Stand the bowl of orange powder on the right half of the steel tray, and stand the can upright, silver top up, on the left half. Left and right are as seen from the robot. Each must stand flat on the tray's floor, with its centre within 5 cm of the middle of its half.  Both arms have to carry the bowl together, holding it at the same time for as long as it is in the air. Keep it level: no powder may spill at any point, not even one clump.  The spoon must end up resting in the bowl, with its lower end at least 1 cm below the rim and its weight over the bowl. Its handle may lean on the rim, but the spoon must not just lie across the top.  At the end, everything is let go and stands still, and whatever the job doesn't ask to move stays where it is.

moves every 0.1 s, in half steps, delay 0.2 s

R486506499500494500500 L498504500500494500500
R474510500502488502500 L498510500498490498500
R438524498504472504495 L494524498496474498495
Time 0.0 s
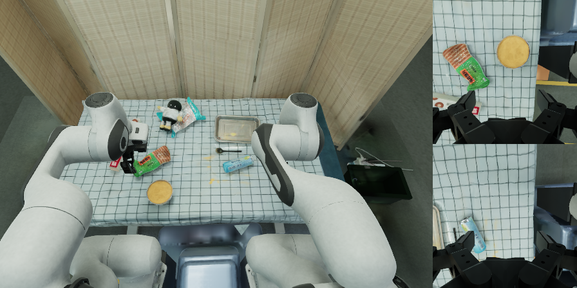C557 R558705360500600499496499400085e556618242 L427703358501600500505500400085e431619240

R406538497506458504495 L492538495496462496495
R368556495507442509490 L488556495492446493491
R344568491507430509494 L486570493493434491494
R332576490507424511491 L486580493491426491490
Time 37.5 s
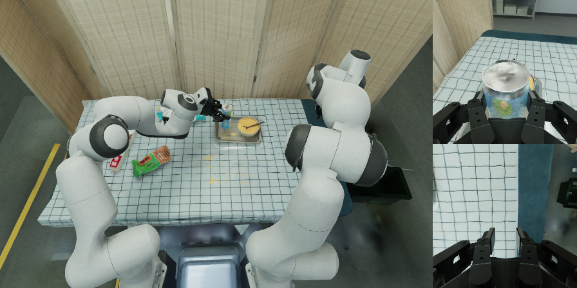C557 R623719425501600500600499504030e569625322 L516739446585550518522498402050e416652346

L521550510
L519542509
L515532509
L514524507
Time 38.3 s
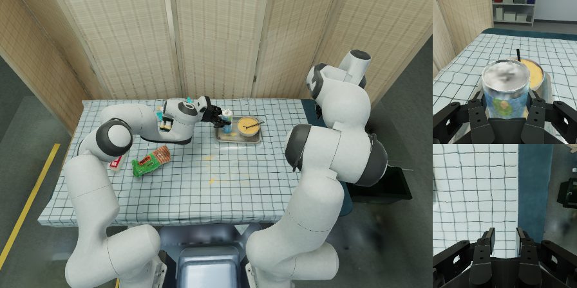C557 R623719425501600500600499504030e569625322 L518752448588545518521498402050e415665352

L510512501
L508512501
L506512498
L504512498
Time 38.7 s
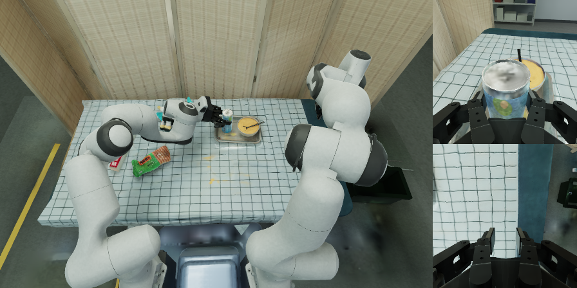C557 R623719425501600500600499504030e569625322 L518752448587545518521499402050e415665352

L500512496
L500512496
L498512496
L498510496
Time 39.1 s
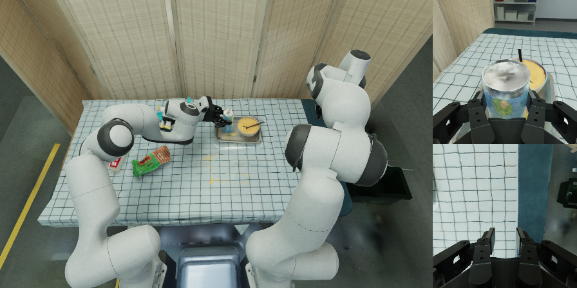C557 R623719425501600500600499504030e569625322 L519752449587546519522500402050e416665352

L498510496498500502526
L498510496498500502526
L498510496498500502526
L498508496498500502520
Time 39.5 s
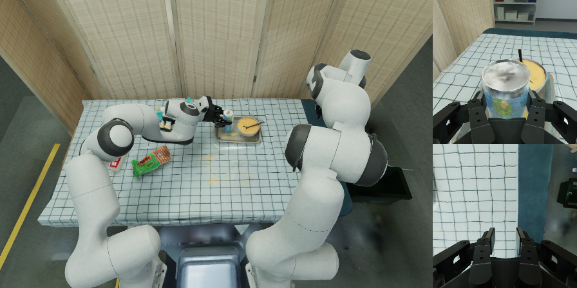C557 R623719425501600500600499504030e569625322 L519752449587546519522500402053e416665352

L496498498500500502512
L496492500
L496490500
L496490500
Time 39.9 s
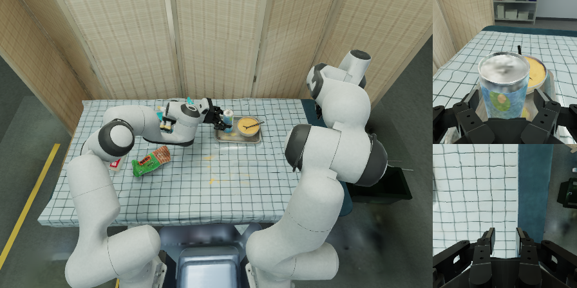C557 R623719425501600500600499504030e569625322 L520754448587546519522499402076e416667353

L498490498
L498492498
L498494496
L498498494
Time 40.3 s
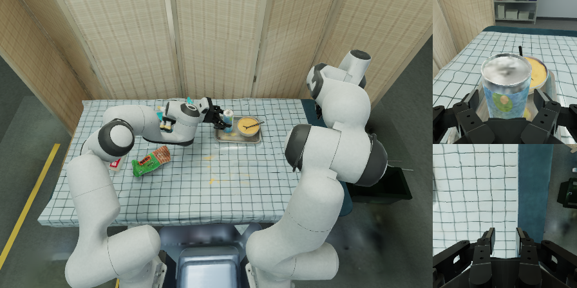C557 R623719425501600500600499504030e569625322 L519754449586546520522500402076e416666352

L501502492
L493496489
L483486489
L463462487
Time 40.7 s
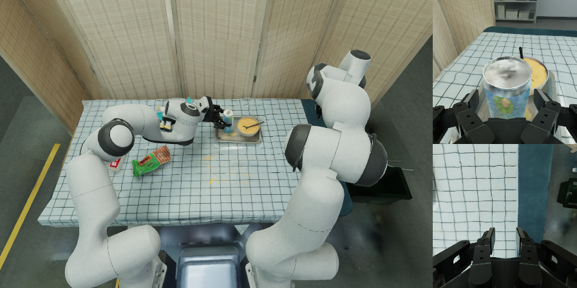C557 R623719425501600500600499504030e569625322 L519753449586546520522500402076e416665352

L445440486
L439414482
L443394478
L460402477
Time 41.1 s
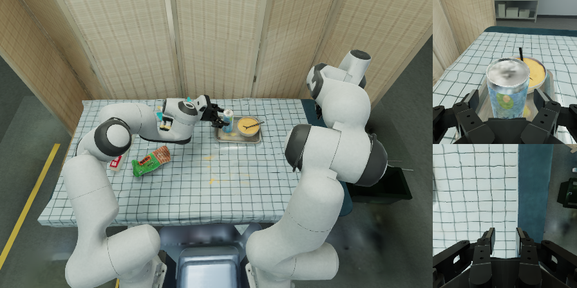C557 R623719425501600500600499504030e569625322 L516750449586548520522501403076e414663351

L474420476
L488452477
L497476480496502496500
L501490484496502494500
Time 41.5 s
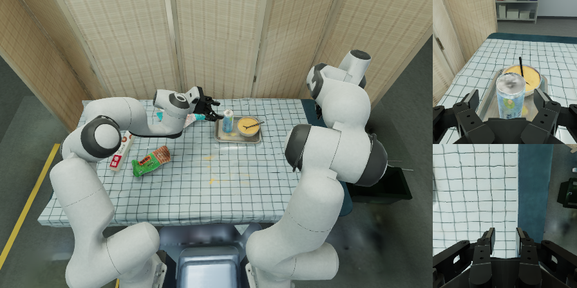C557 R623719425501600500600499504030e569625322 L508736448585548520522501403076e411652345

L501494488496502494500
L501494492496500494500
L500492494498500494500
L500490496498500494500
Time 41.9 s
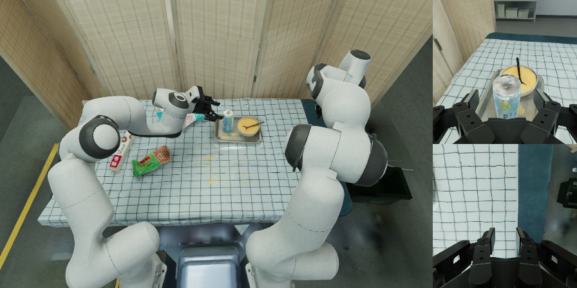C557 R623719425501600500600499504030e569625322 L508734446585549519522501402076e411650343

L500492498
L500496500
L502498500
hold
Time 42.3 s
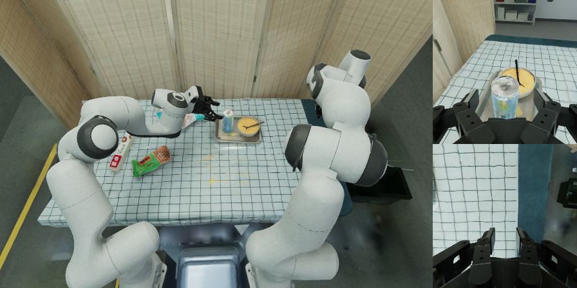C557 R623719425501600500600499504030e569625322 L508733446586547519522499402076e410650343

hold
hold
L500504502
L500504504
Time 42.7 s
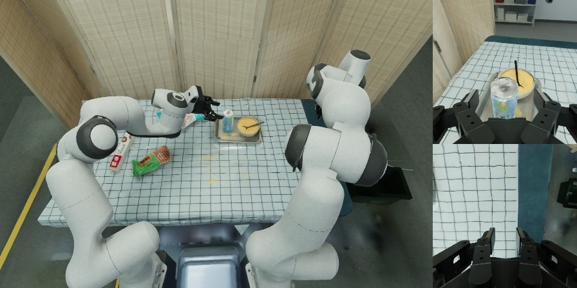C557 R623719425501600500600499504030e569625322 L508733445586547519522499402076e409649343

L500504504
L500502504
L500502504
L500502504
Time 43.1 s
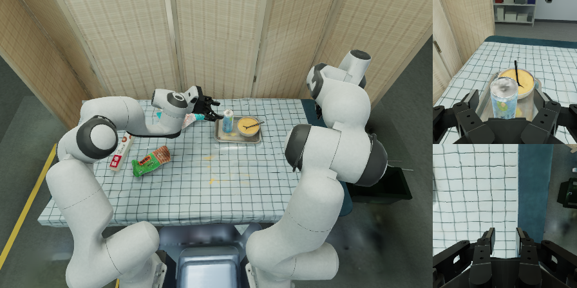C557 R623719425501600500600499504030e569625322 L508733445587547519522499402076e409650343

L500500504
L500500504
L500500504
L500500504
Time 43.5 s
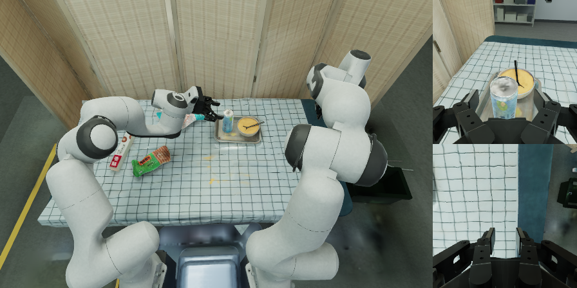C557 R623719425501600500600499504030e569625322 L508733445587546519522499402076e409650343

L500500504
hold
hold
hold
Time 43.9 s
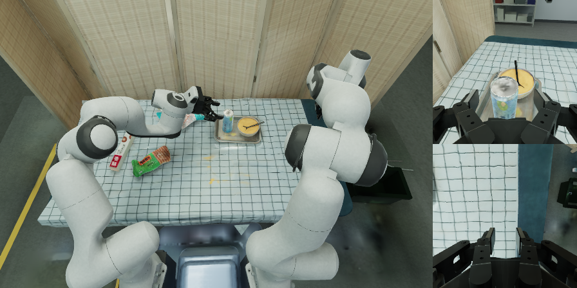C557 R623719425501600500600499504030e569625322 L508733445587546519522499402076e409650343

hold
hold
hold
hold
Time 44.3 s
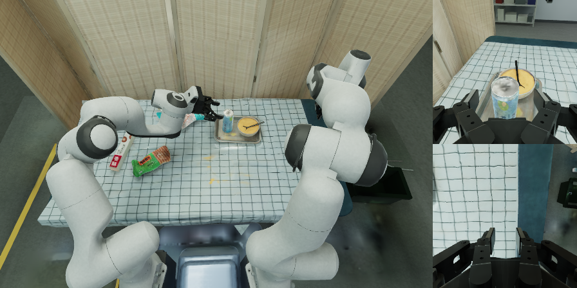C557 R623719425501600500600499504030e569625322 L508733446587546519522499402076e409650343

done
